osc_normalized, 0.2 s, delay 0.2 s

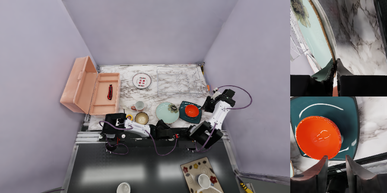R 174 -405 146, 42 2 -91, -38 -90 -20, 28. L 99 -93 70, 59 -50 -63, -54 33 -77, 6. Camera -167 41 950, 49 0 -87, -1 -100 0

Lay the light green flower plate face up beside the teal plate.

[0.000, 0.000, 0.000, 0.000, 0.000, 0.000, 0.37, -0.001, 0.003, -0.032, -0.006, 0.000, -0.001, 1.00]
